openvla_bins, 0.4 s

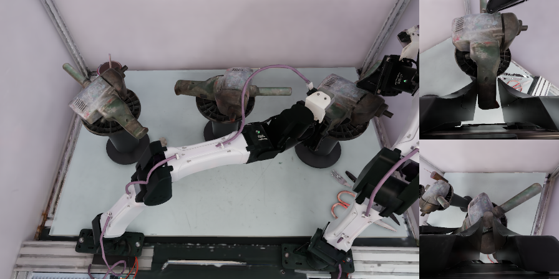R 428 -157 844, -41 -40 82, 91 -6 42, 24. L 299 -33 852, 77 -34 54, 62 58 -53, 47. Camera 967, -4 -52 -85

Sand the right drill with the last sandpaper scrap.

135 133 122 128 133 130 0 128 128 128 128 128 128 2
